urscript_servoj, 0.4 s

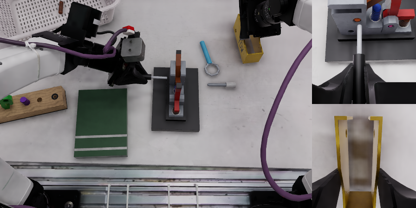R joints 9 112 81 -29 2 2, 448 -237 61, 51 4 -86, 11 -99 2, 45. L joints -20 101 58 -15 59 54, 304 53 79, -5 -90 -44, -100 5 1, 14. Camera -3 17 690, 36 1 -93, 1 -100 -1
servoj([0.1600, 1.9472, 1.4182, -0.5102, 0.0348, 0.0417]) # right
rq_move(118) # right
servoj([-0.3440, 1.7715, 1.0159, -0.2689, 1.0357, 0.9406]) # left
rq_move(212) # left

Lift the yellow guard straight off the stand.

servoj([0.1487, 1.9478, 1.3815, -0.4376, 0.0036, 0.0241]) # right
rq_move(165) # right
rq_move(255) # left
